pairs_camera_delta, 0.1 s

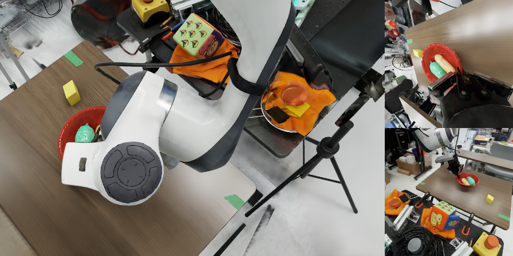R -164 76 700, -28 7 96, 61 78 12, 7. Camera 686, -2 -44 -90

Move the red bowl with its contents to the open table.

position x=-13 y=+15 z=+10 rotation rx=-0.3 ry=-1.3 rz=+0.1 grip=-7
